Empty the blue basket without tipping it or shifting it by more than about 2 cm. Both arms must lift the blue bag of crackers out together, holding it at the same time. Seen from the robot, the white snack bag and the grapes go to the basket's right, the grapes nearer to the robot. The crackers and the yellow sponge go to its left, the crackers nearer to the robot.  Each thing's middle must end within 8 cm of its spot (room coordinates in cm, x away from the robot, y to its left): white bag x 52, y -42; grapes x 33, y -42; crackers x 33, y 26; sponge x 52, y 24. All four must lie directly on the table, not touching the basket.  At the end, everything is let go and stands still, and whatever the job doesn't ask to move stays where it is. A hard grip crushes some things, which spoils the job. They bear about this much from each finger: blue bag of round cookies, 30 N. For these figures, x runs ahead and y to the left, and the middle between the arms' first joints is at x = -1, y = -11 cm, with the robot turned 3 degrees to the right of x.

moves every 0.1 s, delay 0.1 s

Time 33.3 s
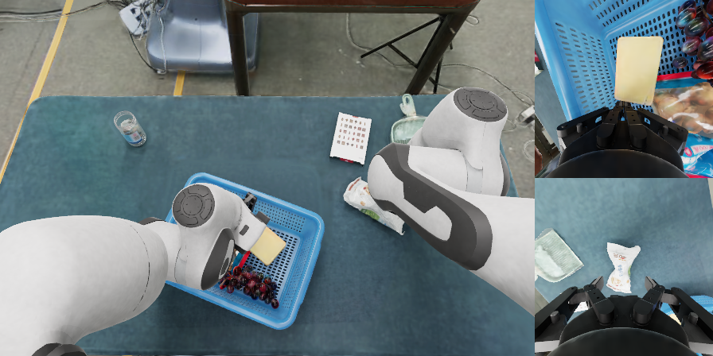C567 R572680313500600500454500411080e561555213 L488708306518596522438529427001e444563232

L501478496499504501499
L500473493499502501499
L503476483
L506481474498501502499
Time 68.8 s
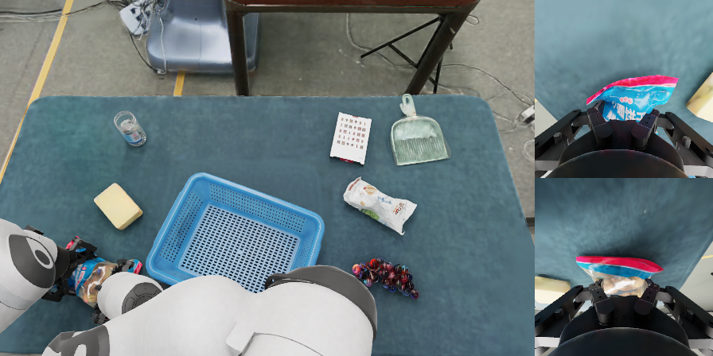C567 R404711266444581517470499405068e507589234 L391713273514599493546500589072e419558222

R503504501 L498501497
R503504501 L498501497
R503504501 L498501497
R503504501 L498501497
R503503501 L498501497
R503503500 L498501497
R503503500 L498501497
R503503500 L498501497
R502502500 L498501497
R502502500 L498501497
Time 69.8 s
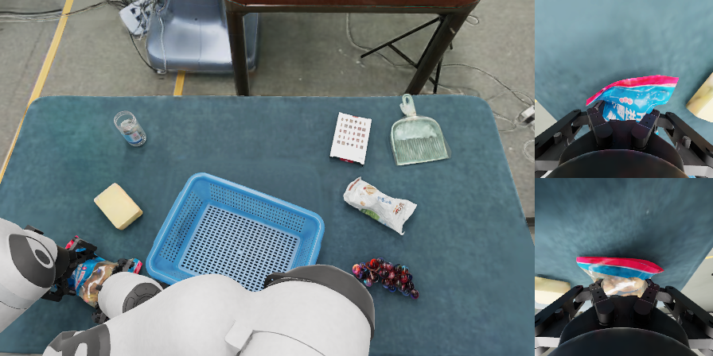C567 R404712266444581518470500405068e507590234 L391714273514599493546500589072e419558223

R502501500 L498501498
R502501500 L498501498
R502501500 L498501498
L498501498
L498501498
L498501498
L498501498
L498501498
L498501498
L498501498
R502501500500501500517 L498501498500499500513
R502500500500501500517 L498501498500499500513
R501500500500501500514 L498501498500499500510
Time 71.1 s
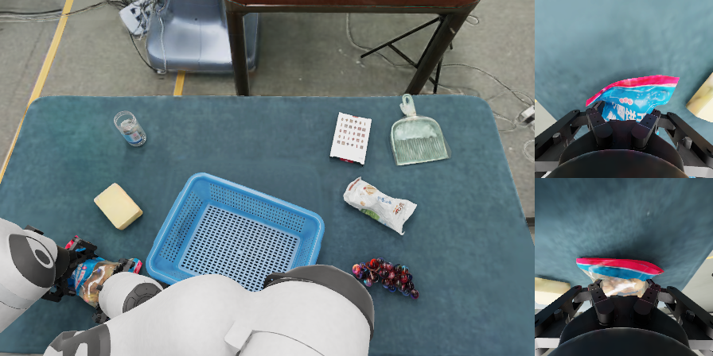C567 R405712266444581518470500405075e507590234 L391714273514599493546500589079e419558223

R499496500500500500506
R496490500 L501498500
R495489499 L502498500
R495489500 L502498500
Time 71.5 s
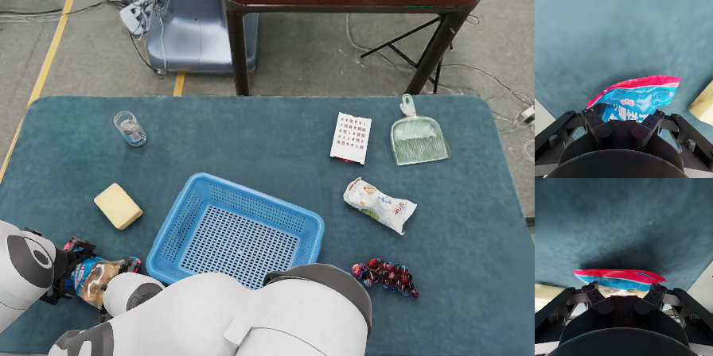C567 R406715266445582517469500405085e507591234 L390714272514599493545500589084e419558223

R496489500 L502498500
R498491500 L502498500
R500495500 L502498500
R502499499 L502498500
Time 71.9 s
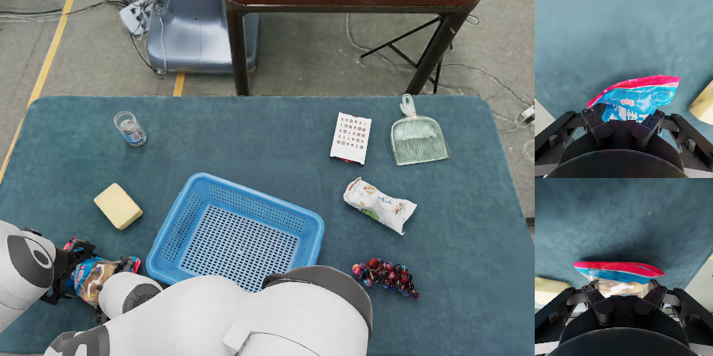C567 R404712266444581518470501405085e507590234 L390714272514599493545500589084e419558223

R503502498 L503498499
R504503497 L503498499
R510497495 L505491497
R515490494 L507484495
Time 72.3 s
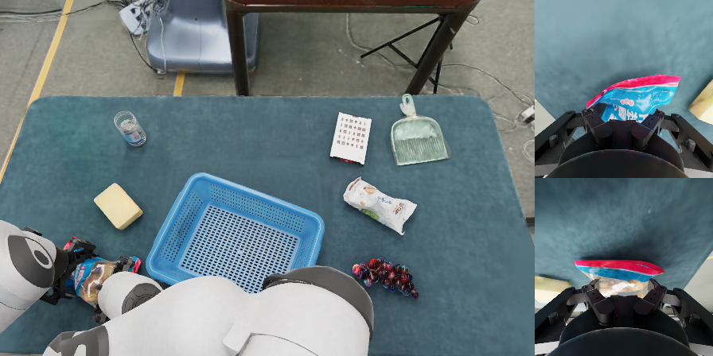C567 R405712266444581518469500405085e507589233 L390714272514599492545500589084e419558222

R516477494 L506471495
R515465495 L504459495
R513454495 L502449495
R512447494 L501444495
